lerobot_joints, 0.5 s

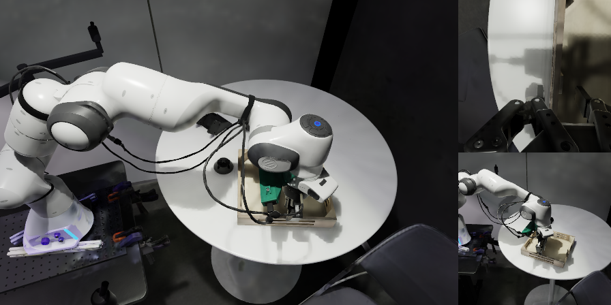R joints -20 38 -8 -76 5 113 -5, 659 -319 88, -1 -1 -100, 39 92 -1, 40. Camera 341 -648 837, 24 61 -75, 93 -36 0
{"j1.pos": -19.8, "j2.pos": 38.4, "j3.pos": -8.1, "j4.pos": -75.6, "j5.pos": 5.3, "j6.pos": 113.4, "j7.pos": -5.0, "grip.pos": 47}

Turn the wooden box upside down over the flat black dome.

{"j1.pos": -19.7, "j2.pos": 39.3, "j3.pos": -8.2, "j4.pos": -75.6, "j5.pos": 6.2, "j6.pos": 114.5, "j7.pos": -5.8, "grip.pos": 47}
